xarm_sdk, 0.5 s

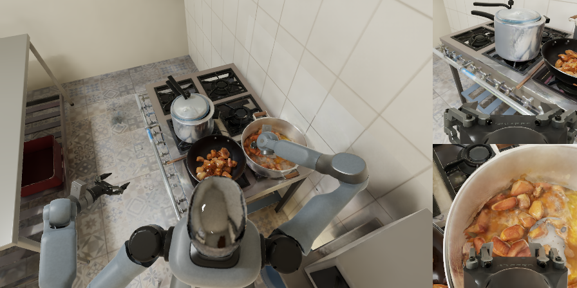R 608 -212 125, 49 -2 -87, -4 -100 0, 60. L 303 459 239, 76 -30 -58, -37 -93 -1, 103. Camera -139 0 1210, 57 2 -82, 7 -100 2
right.set_servo_cartesian([608.1, -211.7, 125.1, 179.8, -29.4, -2.3])
right.set_gripper_position(498)
left.set_servo_cartesian([302.5, 458.8, 238.5, -179.3, -54.8, -22.5])
left.set_gripper_position(850)

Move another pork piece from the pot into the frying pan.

right.set_servo_cartesian([612.8, -217.5, 113.2, 179.8, -29.4, -2.4])
right.set_gripper_position(502)
